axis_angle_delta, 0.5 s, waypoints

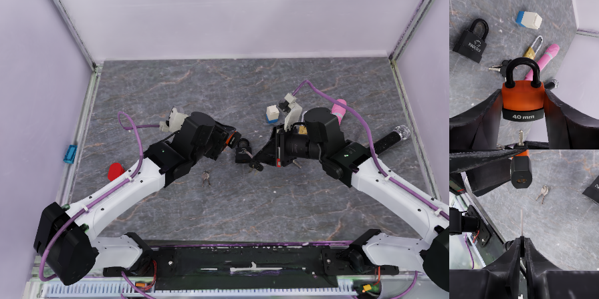R 235 -28 208, 37 82 -44, 54 -57 -62, 5. L 299 56 203, 74 -31 -60, 45 -45 78, 42. Camera -160 37 979, 47 3 -88, 0 -100 -3

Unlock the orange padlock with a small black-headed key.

right position: -0.1 0.1 0.0; rotation: 0.67 0.30 0.67 0.2; gripper: 0.0
left position: -0.2 -0.2 -0.4; rotation: 0.52 0.86 0.04 0.9; gripper: 2.9
